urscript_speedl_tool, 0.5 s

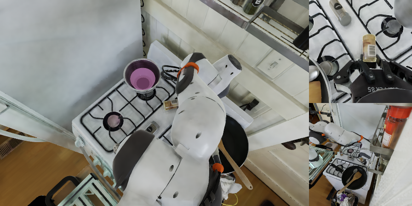R 132 854 343, -45 89 -9, -21 0 98, 44. Camera 879, 1 93 37, 100 -1 0

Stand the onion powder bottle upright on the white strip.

speedl(in_tool([0.033, 0.000, -0.064, -0.01, 0.00, 0.00]), a=5)
rq_move(244)
